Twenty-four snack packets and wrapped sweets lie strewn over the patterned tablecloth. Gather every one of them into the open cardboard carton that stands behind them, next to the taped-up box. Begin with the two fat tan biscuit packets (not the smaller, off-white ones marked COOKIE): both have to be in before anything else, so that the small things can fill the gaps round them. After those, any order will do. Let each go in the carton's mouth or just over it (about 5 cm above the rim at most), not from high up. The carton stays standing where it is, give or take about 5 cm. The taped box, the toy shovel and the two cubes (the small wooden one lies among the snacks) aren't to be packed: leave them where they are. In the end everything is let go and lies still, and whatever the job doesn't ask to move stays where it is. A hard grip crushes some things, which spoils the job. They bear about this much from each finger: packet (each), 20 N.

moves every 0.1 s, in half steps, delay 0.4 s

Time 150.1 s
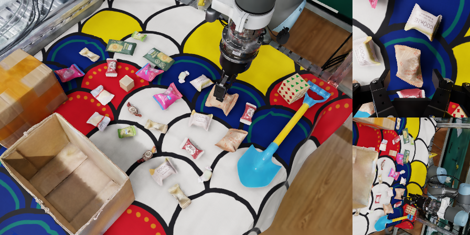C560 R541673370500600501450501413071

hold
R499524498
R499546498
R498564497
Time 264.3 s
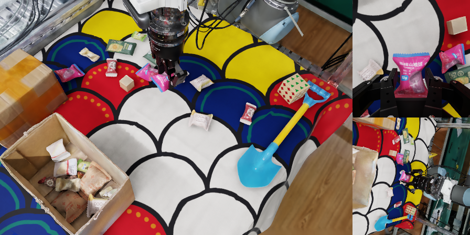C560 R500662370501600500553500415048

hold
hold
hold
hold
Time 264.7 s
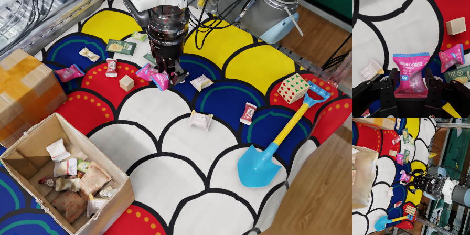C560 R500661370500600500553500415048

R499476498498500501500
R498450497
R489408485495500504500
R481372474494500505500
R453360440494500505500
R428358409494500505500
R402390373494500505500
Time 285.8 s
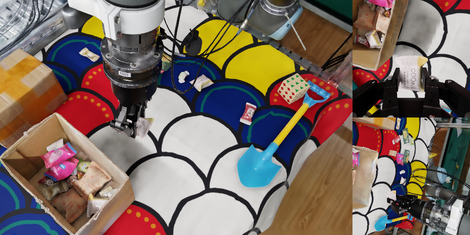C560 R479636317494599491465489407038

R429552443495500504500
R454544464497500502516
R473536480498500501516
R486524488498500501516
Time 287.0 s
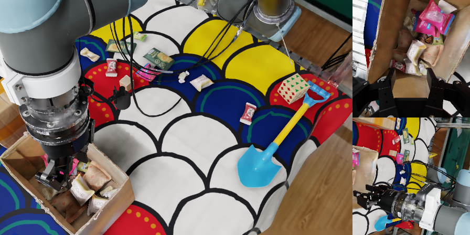C560 R456644299491599486466484407055

R500456564508450504500
R501444599509428506500
R501454640512412506500
R505474675514404505500
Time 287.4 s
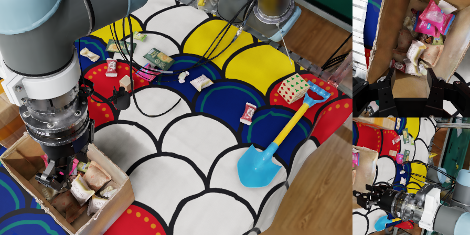C560 R456644300491599487468485406055

R505502697514398505500
R507522708514396505500
R506544711514394505500
R506558711512394506500
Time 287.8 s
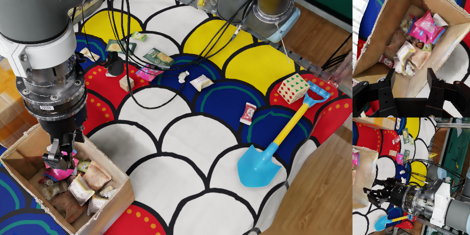C560 R456639312493599489498489401055

R506568711511394505500
R505572710511394505500
R507576708511394502500
R507576708511394502500
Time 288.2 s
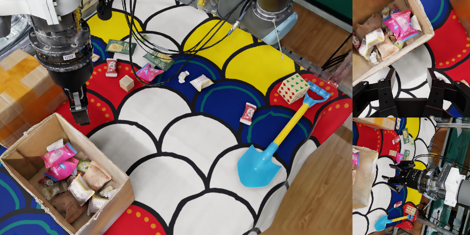C560 R456642337495600492541495409055

R507580708510394500500
R505582707510394500500
R506586687509394498500
R505588665509394498500
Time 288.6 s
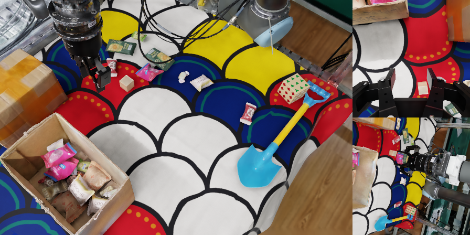C560 R456651363497600495576499436055

R505582625506408498500
R505574591506424498500
R504554556503448498500
R503534535502468499500
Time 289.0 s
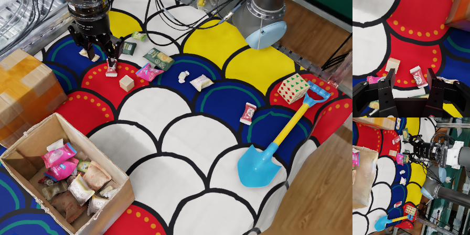C560 R456661386499600498597501475055

R501518519502484499500
R502508509500492500500
R501504504
hold
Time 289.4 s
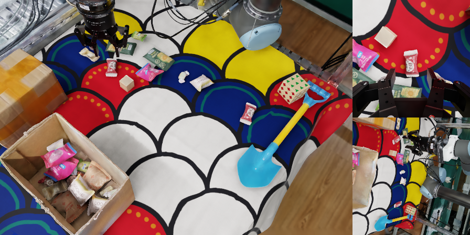C560 R457669397500600500600500504055

hold
hold
hold
hold
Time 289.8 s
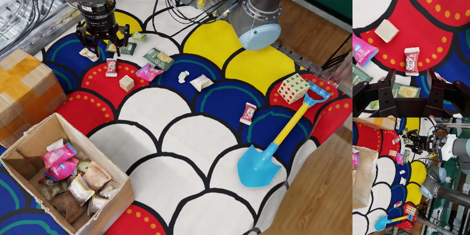C560 R457671398500600500600500508055

hold
R500518500
R500538500
R500564500
R500586500
R500588500
R500582500
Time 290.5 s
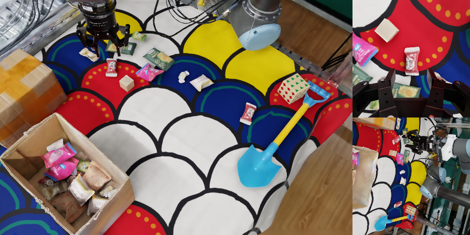C560 R457671398500600500600500508055

R502564499
R503546500
R503530500502500499479
R501518502502500499479
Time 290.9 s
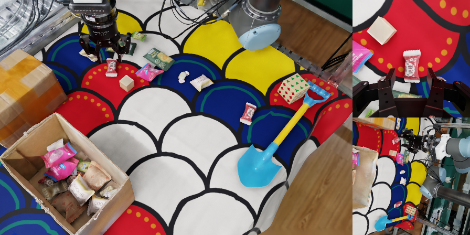C560 R457681398500600500600500508055

R500512500502500499473
R500508500500500500473
R500506500500500500485
R500504500500500500494
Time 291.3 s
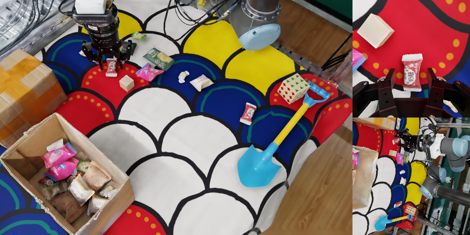C560 R457686398500600500600500508055

R502488499
R502474499
R500442497
R498410494
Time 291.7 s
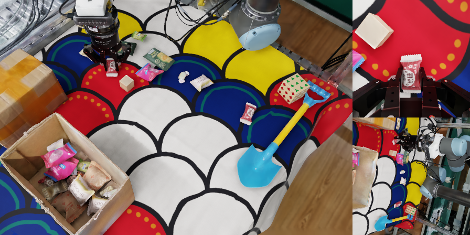C560 R457686398500600500600500508028

R496380491
R497358490
R497362490
R498374491
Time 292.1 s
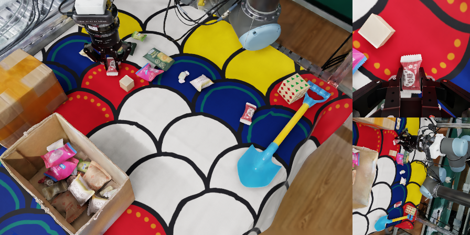C560 R457683398500600500600500508028

R498408494
R499440496
R500464497
R500480497
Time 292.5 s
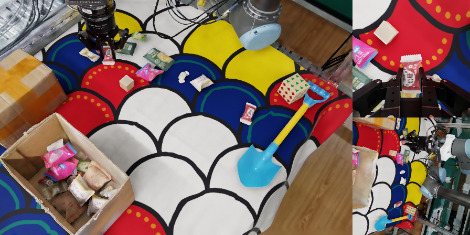C560 R457667397500600500600500508028

R499488498
R499492498
R499494498
hold
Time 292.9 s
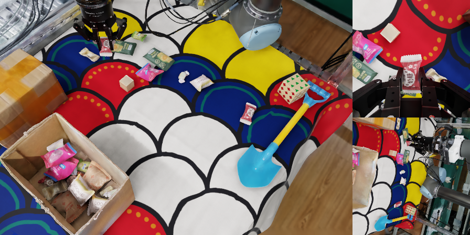C560 R457661396500600500600500508028

hold
hold
hold
hold
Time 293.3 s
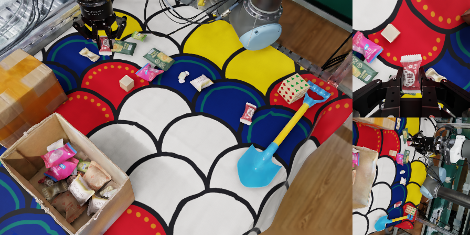C560 R456660396500600500600500508028

R497480490498500501500
R496458481497500502500
R490426453495500504500
R485398432495500504500
R477396391494500505500
R469400356494500505500
R462418327494500505500
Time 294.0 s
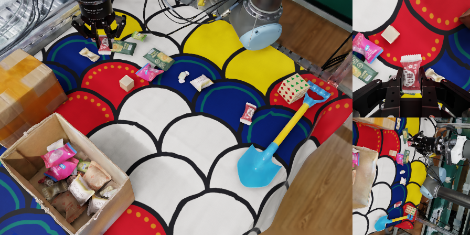C560 R456655393499600499600501508028

R458434308494500505500
R455448297494500505500
R455456290494500505500
R454464285494500505500
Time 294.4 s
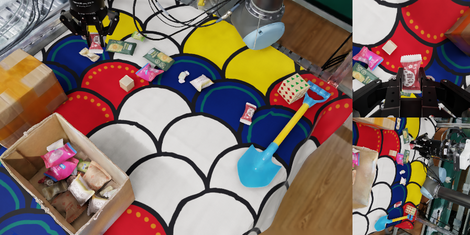C560 R453644381497600497600503508028

R454470285494500505500
R453486284494500505500
R453502284495500504500
R459526309495500504500
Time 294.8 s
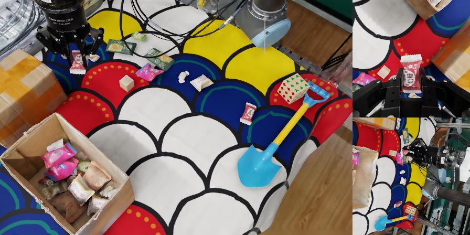C560 R447637356495600494600506508028

R465546334495500504500
R475554377496500505500
R479554411496500505500
R487546445498500504526
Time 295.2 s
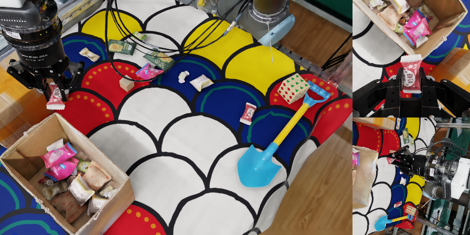C560 R441636328493599491599508507028

R491538467498500501526
R495528484498500501526
R497522492500500500526
R499516496500500500515
